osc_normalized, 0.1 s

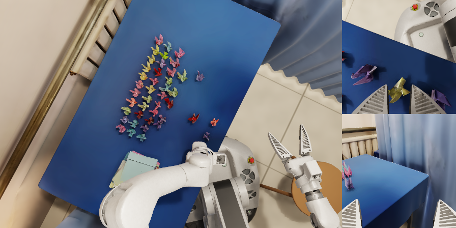R 336 -249 210, 93 2 -38, 3 -100 0, 119. L 317 84 71, 1 -12 -99, -95 29 -5, 35. Camera 444 184 1269, 5 0 -100, -21 -98 -1

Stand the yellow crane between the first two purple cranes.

[0.000, 0.000, 0.000, 0.000, 0.000, 0.000, -0.98, 0.002, 0.000, -0.009, 0.000, 0.000, 0.000, 0.43]
